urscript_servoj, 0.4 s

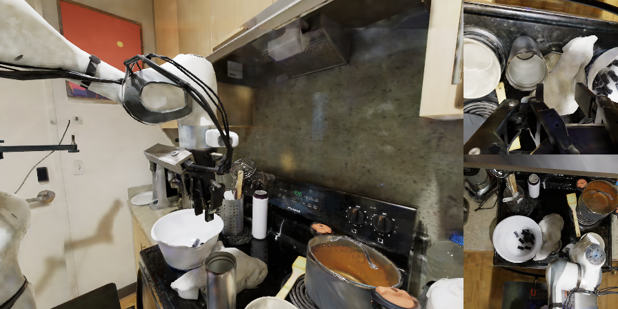R joints -2 -37 -12 -150 -2 118 -18, 360 -86 301, 7 4 -100, -9 100 4, 36. Camera 134 -459 502, 64 76 -13, 76 -65 -1
servoj([-0.0431, -0.6398, -0.2173, -2.6140, -0.0373, 2.0515, -0.3101])
rq_move(140)

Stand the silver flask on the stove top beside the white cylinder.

servoj([-0.0777, -0.6484, -0.3026, -2.7038, -0.0758, 2.2323, -0.4218])
rq_move(139)
